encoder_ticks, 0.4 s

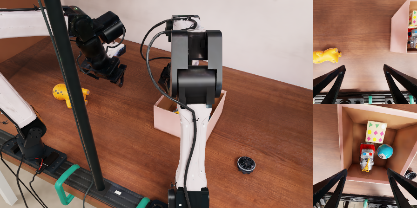R joints 28 111 94 -69 3 19, 346 -75 138, 11 0 -99, 15 -99 2, 87. L joints -29 75 62 -59 -10 -27, 260 140 173, 35 0 -94, 0 -100 0, 85. Camera -318 -332 717, 66 35 -66, 46 -89 0
2364,3308,3121,1265,2083,2264,87,1722,2904,2759,1376,1933,1746,85

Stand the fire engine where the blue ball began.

2368,3290,3081,1308,2102,2362,88,1722,2904,2759,1376,1933,1746,85
